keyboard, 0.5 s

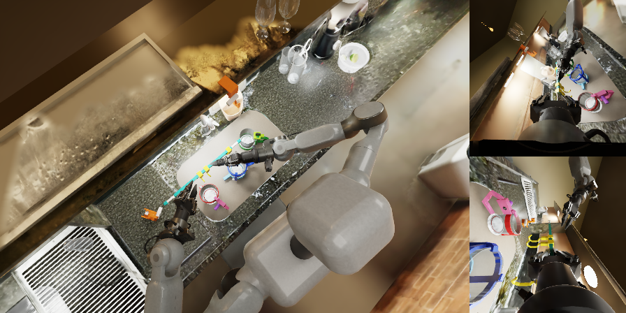R -93 1062 288, -98 -1 -21, 1 -100 1, 12. L -157 996 189, 18 47 86, 48 72 -50, 25. Camera 1272, 0 96 29, 100 0 0

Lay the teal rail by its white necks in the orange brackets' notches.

R> x12 L> a3 f4 w13 k14 e1 l15
